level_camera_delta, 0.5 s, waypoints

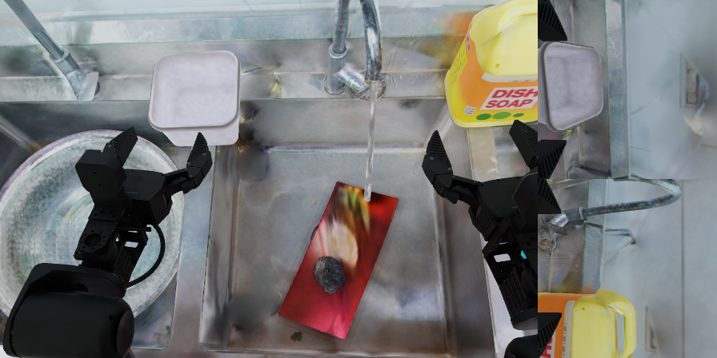R 240 619 320, -11 25 96, 99 1 11, 108. L -217 654 348, 13 38 92, 99 -1 -14, 107. Camera 868, -8 93 36, 100 9 0

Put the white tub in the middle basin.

L552525565460493501469
